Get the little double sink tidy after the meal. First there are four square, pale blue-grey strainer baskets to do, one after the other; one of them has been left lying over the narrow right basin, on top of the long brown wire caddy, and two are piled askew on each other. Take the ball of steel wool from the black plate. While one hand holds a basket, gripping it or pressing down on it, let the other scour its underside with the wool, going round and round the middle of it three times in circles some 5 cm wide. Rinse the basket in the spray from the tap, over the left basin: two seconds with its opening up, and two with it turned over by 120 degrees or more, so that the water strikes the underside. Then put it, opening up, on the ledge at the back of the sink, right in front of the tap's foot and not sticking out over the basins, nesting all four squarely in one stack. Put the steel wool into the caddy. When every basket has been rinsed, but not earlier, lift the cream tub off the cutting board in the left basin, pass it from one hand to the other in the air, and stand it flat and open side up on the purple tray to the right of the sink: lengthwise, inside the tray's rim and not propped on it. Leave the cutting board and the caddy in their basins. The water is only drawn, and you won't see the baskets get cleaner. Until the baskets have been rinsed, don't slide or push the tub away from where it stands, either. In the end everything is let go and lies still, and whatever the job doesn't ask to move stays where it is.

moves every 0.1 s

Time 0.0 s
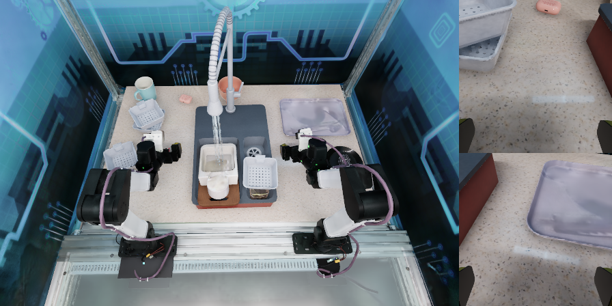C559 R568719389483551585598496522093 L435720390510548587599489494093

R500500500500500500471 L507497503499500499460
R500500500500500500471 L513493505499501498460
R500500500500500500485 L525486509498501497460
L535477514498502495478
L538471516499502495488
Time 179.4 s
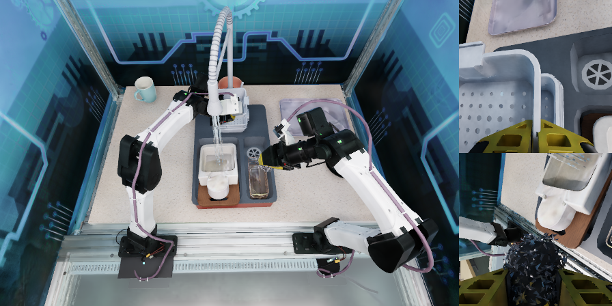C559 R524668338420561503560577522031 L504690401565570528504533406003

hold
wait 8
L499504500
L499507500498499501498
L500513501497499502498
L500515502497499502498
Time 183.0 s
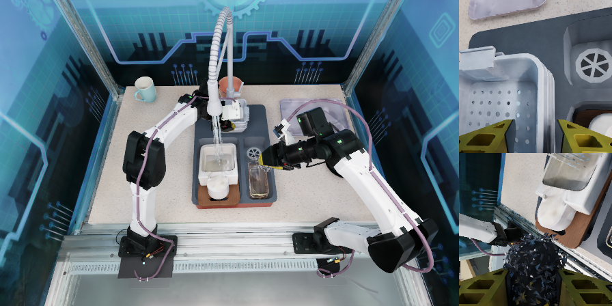C559 R524668338420561503560577522031 L504701401562575523504527404031

L501496501
L501496501
L501497501
L501496500
L500496500
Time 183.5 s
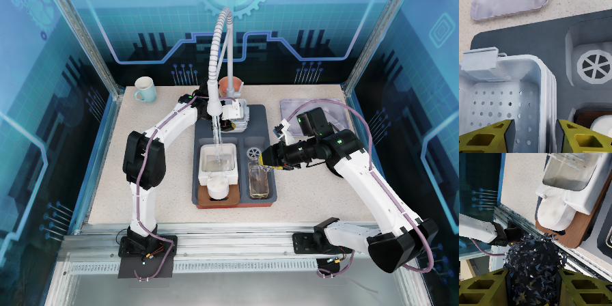C559 R524668338420561503560577522031 L504700401563574524504527404032

L499489497502500499500
L499481495503500498500
R500501500 L493473492503495498500
R500501501 L487462490503490497500
R500506503504497497490 L479458490502484497500
R499511505507495495490 L473459493500478497500
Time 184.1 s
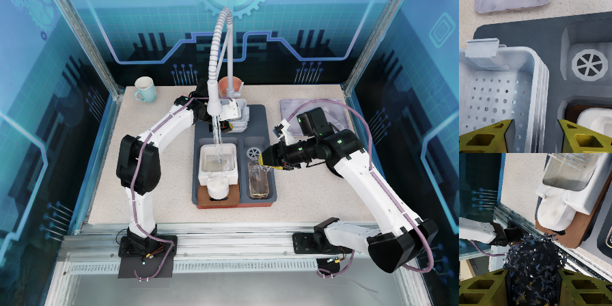C559 R524668338421561503560577523031 L500696397560575528514525404032

R499519510513491491490 L468468494497475497500
R499527514517488488490 L463478494495472498500
R498533517520485485490 L461484492493471499500
R498534518522484485490 L458484492493470499500
R499533519523483485490 L457485489493470499500
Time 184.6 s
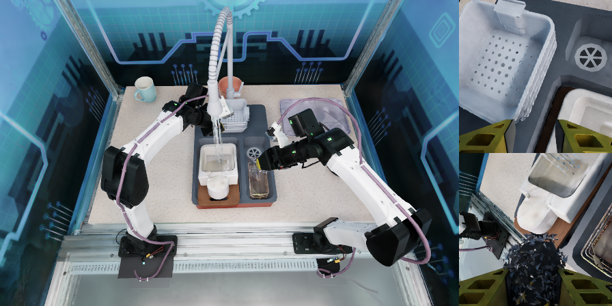C559 R524676340428569502563564544031 L490692393551577538542516411032

R500532519523482484490 L456488484492470500500
R500532519523481484490 L457494478491470501500
R500532518523481484490 L458498475490470502500
R501532517522480484490 L461502471490469502500
R502531517522480484490 L464504468491469502500
